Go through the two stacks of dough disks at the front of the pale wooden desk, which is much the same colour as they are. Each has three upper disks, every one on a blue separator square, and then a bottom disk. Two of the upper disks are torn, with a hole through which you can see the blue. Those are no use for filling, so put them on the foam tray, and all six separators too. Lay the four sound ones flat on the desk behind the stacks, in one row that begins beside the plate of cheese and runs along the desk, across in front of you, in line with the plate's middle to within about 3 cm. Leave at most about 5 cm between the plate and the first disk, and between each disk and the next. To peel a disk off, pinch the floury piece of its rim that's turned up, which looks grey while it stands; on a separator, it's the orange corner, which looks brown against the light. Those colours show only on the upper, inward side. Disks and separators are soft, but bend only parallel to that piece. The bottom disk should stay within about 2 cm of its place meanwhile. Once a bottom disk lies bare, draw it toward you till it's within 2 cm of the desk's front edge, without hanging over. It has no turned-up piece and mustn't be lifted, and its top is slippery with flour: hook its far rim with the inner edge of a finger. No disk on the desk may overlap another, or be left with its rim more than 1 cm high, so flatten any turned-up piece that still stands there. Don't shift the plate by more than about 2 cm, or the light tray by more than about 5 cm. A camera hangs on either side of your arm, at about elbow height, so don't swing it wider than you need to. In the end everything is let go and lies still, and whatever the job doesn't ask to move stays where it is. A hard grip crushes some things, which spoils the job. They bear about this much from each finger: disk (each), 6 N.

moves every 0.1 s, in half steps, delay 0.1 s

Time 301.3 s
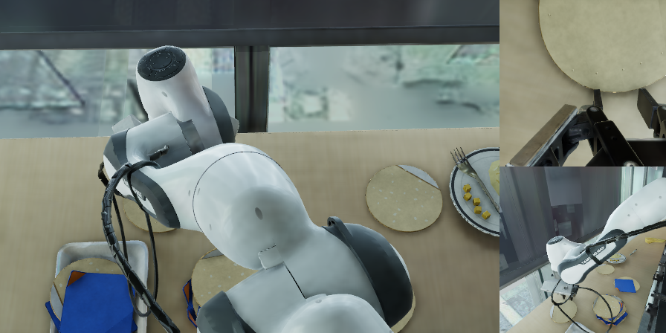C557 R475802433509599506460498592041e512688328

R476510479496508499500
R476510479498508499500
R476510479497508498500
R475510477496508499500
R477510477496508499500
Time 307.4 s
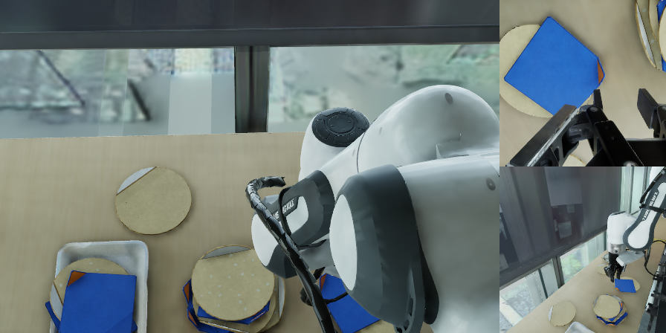C557 R525784388499600499407500536041e541629319

R536474477503494500500
R536476477503494500500
R536476477503494500500
R531476481
R525476484
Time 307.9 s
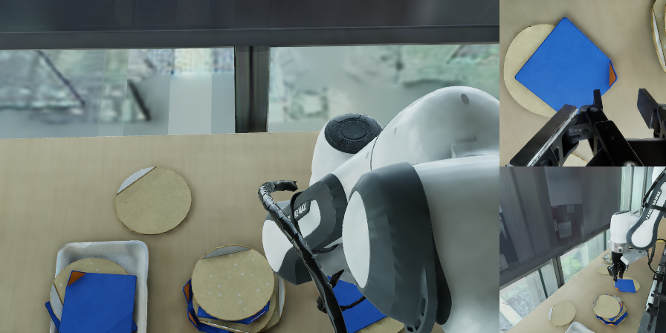C557 R529784386499600498405500532041e543628318

R523476487
R519476489
R517478491
R513484493
R508490496
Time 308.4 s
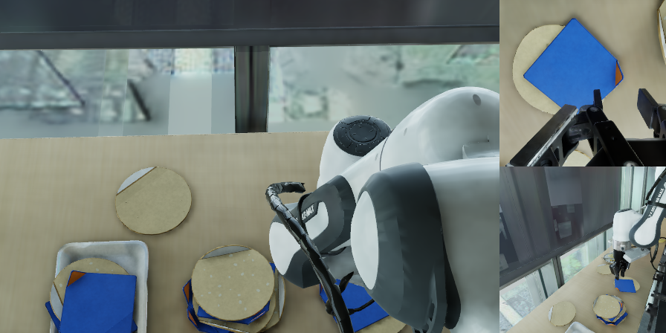C557 R531782385499600499405499531041e544626317

R504498498
hold
R500506503
R502506504
R502506504
R502506504
R499506504
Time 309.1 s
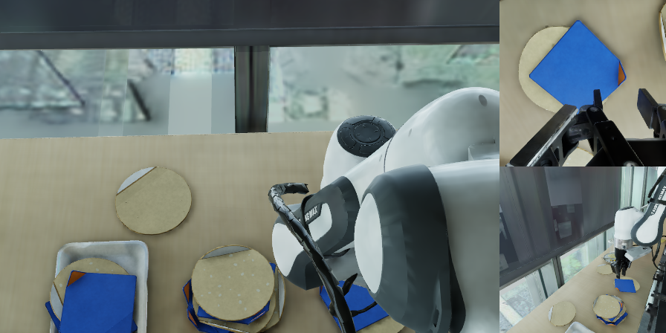C557 R532781384499600500405499531041e544624316

R499506504
R498506503
R498506503
R498506503
R499504504
R499502504
R501500506
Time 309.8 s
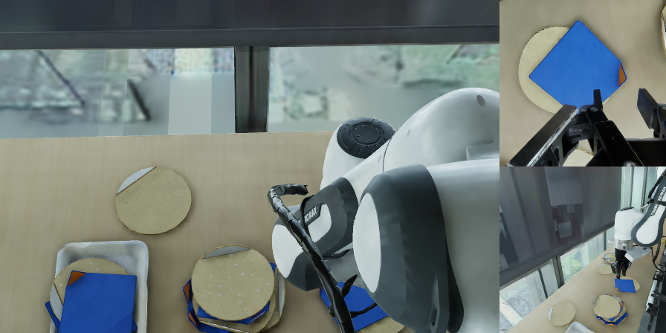C557 R532781384499600500405499531041e544625316

R499500504
hold
hold
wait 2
R494526501
R488550503
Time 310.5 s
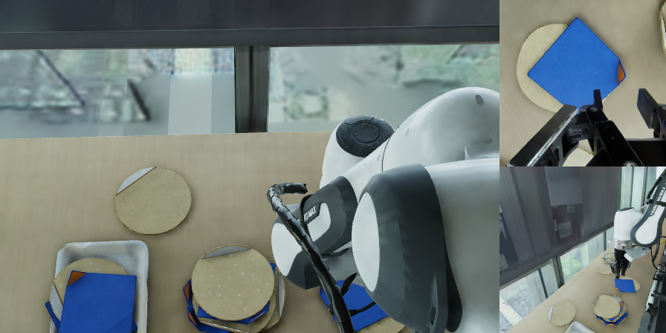C557 R531781385499600500405499531041e544626317

R488550503
R485558506
R488556508
R490550510
R493544509
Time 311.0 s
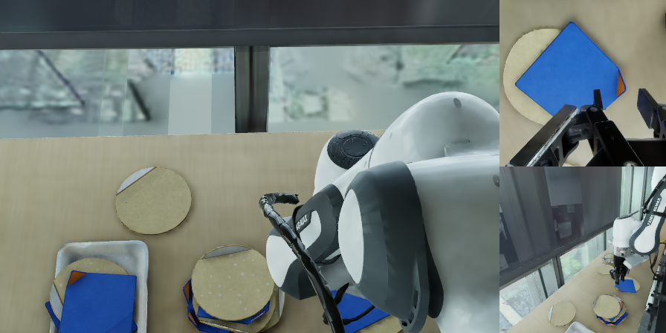C557 R530790384499600499404500529041e542631321

R494538508
R494530508
R497522508
R497518508
R496516505
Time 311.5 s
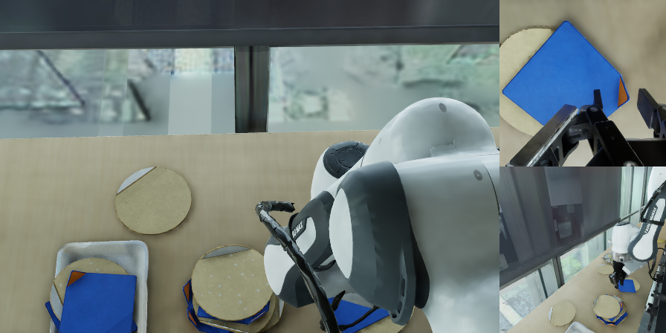C557 R529797385499600499404500529041e541636324

R496518505
R496520502
R496516502
R498510503
R496504505
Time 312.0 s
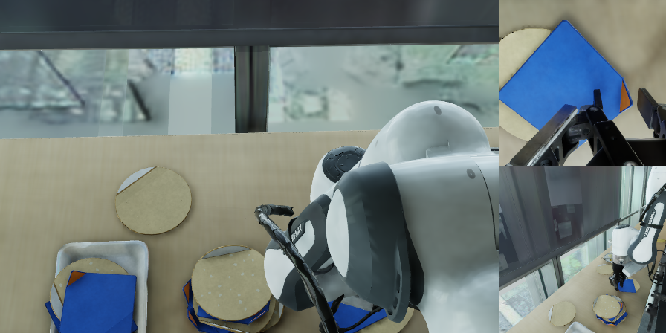C557 R529800385499600499404500529041e541639326

R496500505
R496498505
R496500502
hold
hold
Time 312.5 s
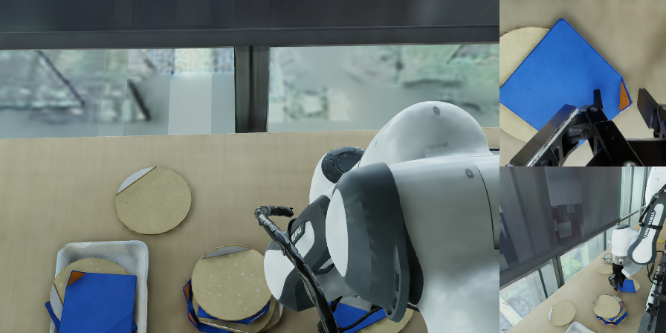C557 R529800385499600499405500530041e541639326

hold
hold
hold
hold
R501498498500498500460
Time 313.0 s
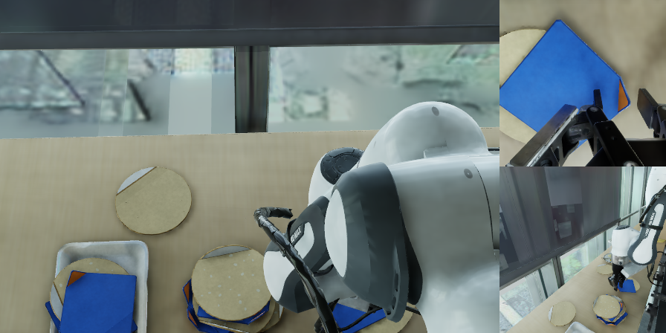C557 R528800385499600500405499531041e541639326

R501498498500498500460
R501498498500498500463
R501498498500500500472
R501498498500500500481
R501498498500500500491
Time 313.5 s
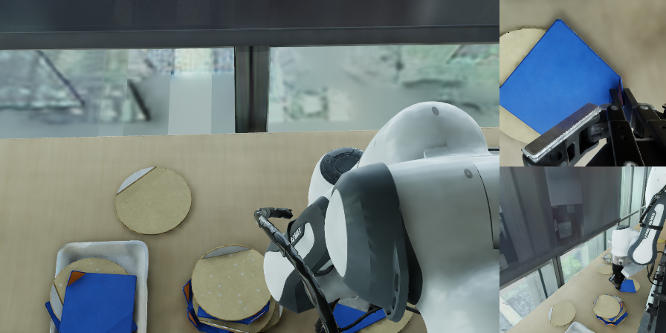C557 R528800385499600500405500531006e541639326

hold
hold
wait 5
R505474497
R511448496
R518420494
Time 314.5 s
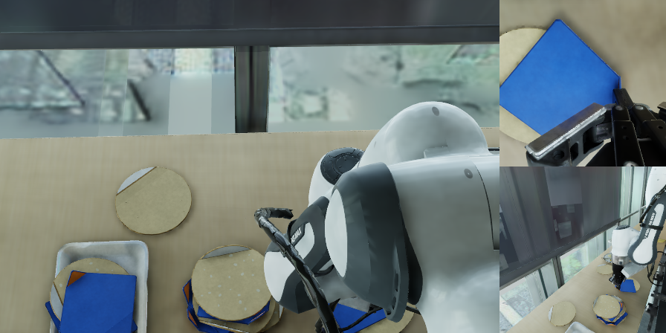C557 R529800385500600500405500531002e541638325

R524398489
R533378481
R537366473494498501498
R538358469494496501498
R537356466494496501498
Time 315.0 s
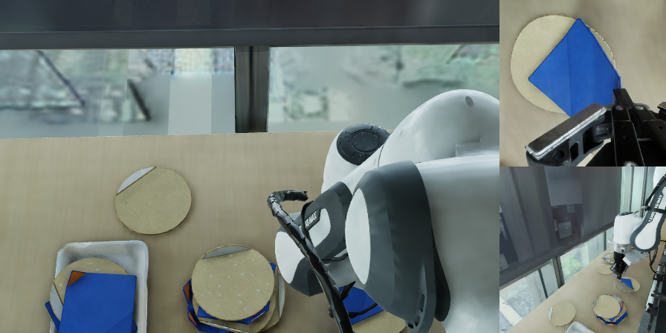C557 R534784387500600502405499532002e544627318

R537356463493496502498
R535356462493496502498
R523396467495496503498
R510434472495496503498
R500468474495496503498
